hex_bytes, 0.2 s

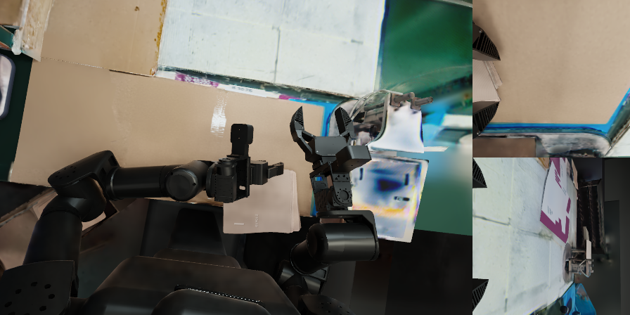R 292 612 130, -1 31 95, 100 2 1, 94. L 222 767 -25, 67 73 10, 74 -66 -9, 49. Camera 808, 15 99 0, 99 -15 0

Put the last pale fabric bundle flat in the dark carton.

80080080080080080000074E7A26B37B27B17E47B5
